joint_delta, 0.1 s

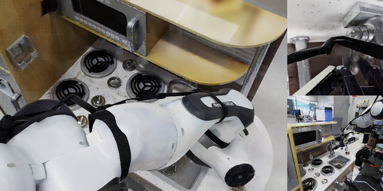R joints -28 76 6 -64 82 137 -116, 776 -205 89, 68 48 -56, -46 87 19, 22. Camera 212 -341 990, 45 31 -84, 56 -83 0

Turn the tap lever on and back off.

R482444511404526516381478
